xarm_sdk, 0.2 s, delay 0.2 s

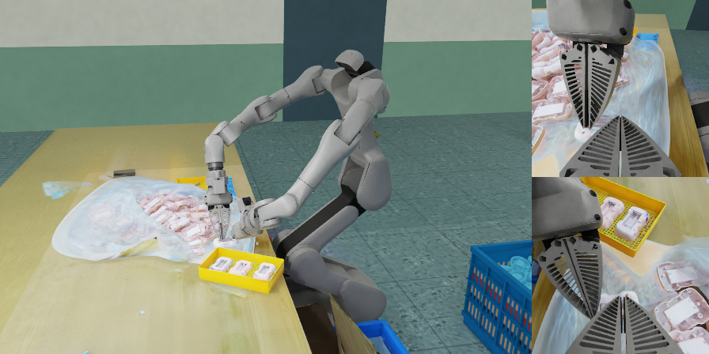R 581 156 37, 6 44 -89, 99 -14 -1, 3. L 531 159 32, 9 -80 -60, -99 -11 -1, 0. Camera 964 1688 839, -32 -88 -34, -94 34 0
right.set_servo_cartesian([580.7, 155.8, 37.1, -179.6, -26.5, 81.9])
right.set_gripper_position(24)
left.set_servo_cartesian([531.4, 158.8, 31.9, -179.2, -53.4, -84.5])
left.set_gripper_position(0)

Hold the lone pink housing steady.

right.set_servo_cartesian([580.3, 152.9, 31.4, -179.9, -25.9, 82.2])
right.set_gripper_position(11)
left.set_servo_cartesian([530.5, 159.8, 30.0, -179.8, -53.2, -84.0])
